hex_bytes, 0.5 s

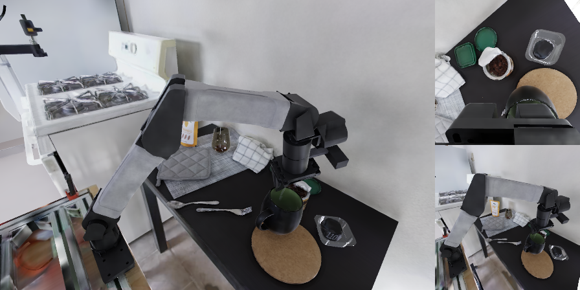R 169 400 402, 23 94 26, 17 22 -96, 4. Camera 539, 0 55 84, 100 -1 0

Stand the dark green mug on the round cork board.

7CD9AC8F67B68258B3FFF
